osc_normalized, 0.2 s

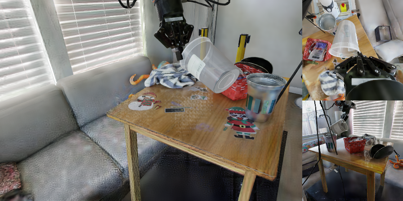R 534 193 181, -39 6 -92, 15 99 0, 4. Camera 145 595 334, 71 -52 -47, -61 -79 -6

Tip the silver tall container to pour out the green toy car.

[-0.170, 0.063, -0.219, 0.034, 0.150, 0.002, 1.00]
